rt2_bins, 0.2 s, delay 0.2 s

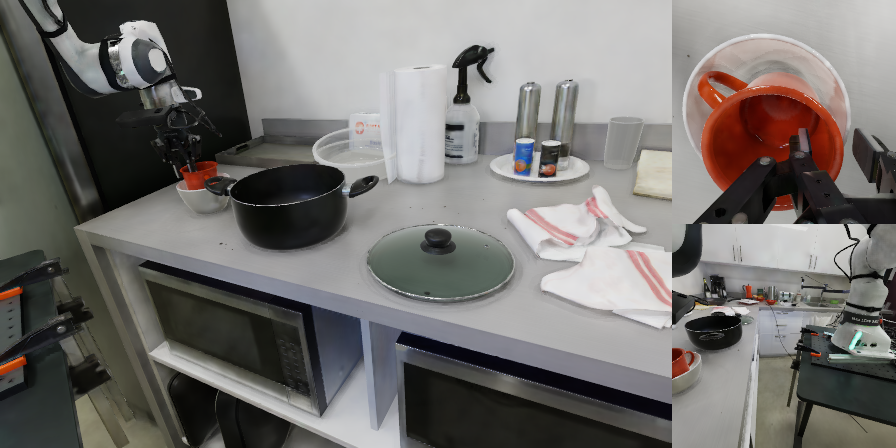R 521 357 96, 3 -3 -100, -60 80 -5, 37. Camera 265 -673 385, 50 75 -43, 80 -59 -10

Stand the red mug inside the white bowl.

0 128 128 162 128 128 128 98
